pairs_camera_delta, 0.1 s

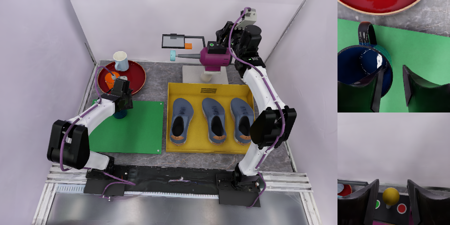R 245 -358 811, -20 -84 50, 96 -5 29, 50. L -225 -41 951, -10 -15 98, 99 -11 8, 33. Camera 903, 2 -50 -86

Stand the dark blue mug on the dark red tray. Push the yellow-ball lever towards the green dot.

R: position x=-1 y=+1 z=+2 rotation rx=-0.4 ry=+0.3 rz=-0.2 grip=+1 | L: position x=+1 y=+1 z=+2 rotation rx=-0.5 ry=+0.1 rz=+0.2 grip=-1
